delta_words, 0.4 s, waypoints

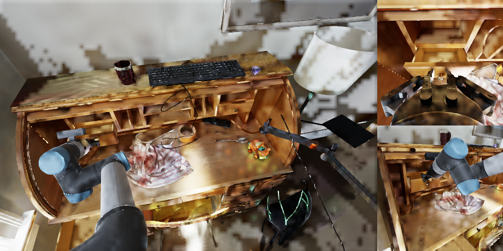R -464 652 493, -17 64 75, 98 1 21, 32. Camera 1054, 0 74 67, 100 1 0

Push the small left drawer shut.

R left 4 down 5 away 28 tipaway 0
